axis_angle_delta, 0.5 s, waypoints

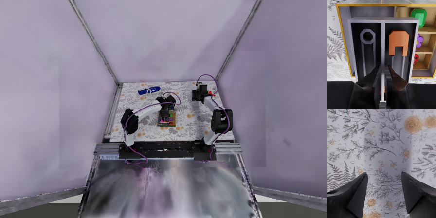R 442 -283 115, 70 4 -71, 5 -100 0, 50. L 260 17 111, 31 -3 -95, -5 -100 1, 4. Camera -169 10 958, 50 2 -86, 0 -100 -2

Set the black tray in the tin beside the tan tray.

right position: -0.1 0.0 0.0; rotation: 0.23 -0.56 0.80 0.7
left position: 0.8 0.2 -1.6; rotation: 0.60 0.80 -0.01 1.3; gripper: 0.0
